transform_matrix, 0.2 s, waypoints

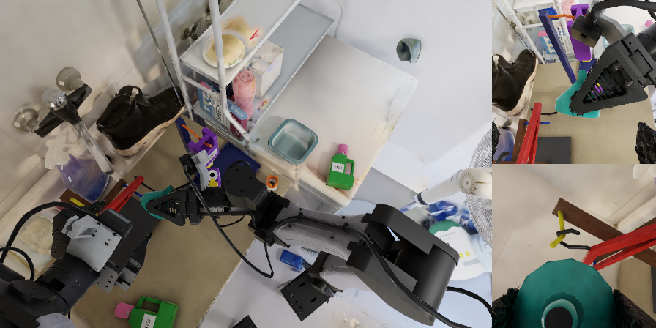R 313 70 377, 57 82 -8, 35 -34 -87, 61. L 278 126 475, 45 -71 -54, -89 -38 -24, 92. Camera 71 30 987, 32 -23 -92, -58 -81 0
right matrix: 0.741 0.351 0.573 0.313 -0.470 -0.338 0.815 0.070 0.480 -0.873 -0.085 0.377; gripper: 0.061
left matrix: 0.033 -0.893 0.448 0.278 -0.590 -0.379 -0.713 0.126 0.807 -0.241 -0.540 0.475; gripper: 0.092

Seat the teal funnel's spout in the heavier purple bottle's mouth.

right matrix: 0.693 0.355 0.627 0.307 -0.580 -0.241 0.778 0.042 0.428 -0.903 0.039 0.410; gripper: 0.020
left matrix: -0.158 -0.936 0.315 0.288 -0.539 -0.186 -0.822 0.099 0.828 -0.299 -0.475 0.469
